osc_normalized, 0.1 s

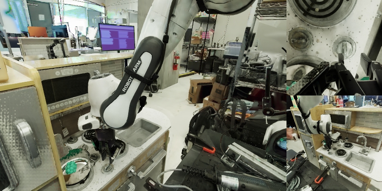R 594 104 63, -1 -1 -100, -96 -29 1, 30. Camera 191 367 529, 61 -70 -37, -75 -66 3

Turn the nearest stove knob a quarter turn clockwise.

[0.003, 0.000, -0.027, 0.000, 0.000, 0.000, 0.27]
